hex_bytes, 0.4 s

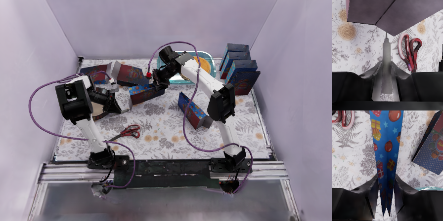R -46 771 574, -70 71 -11, -31 -16 94, 25. L -238 866 490, 85 52 -3, 20 -37 -91, 17. Camera 942, 1 87 49, 100 -1 0

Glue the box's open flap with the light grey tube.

800800800800800800FFF74378E6998607EF7E1FFF
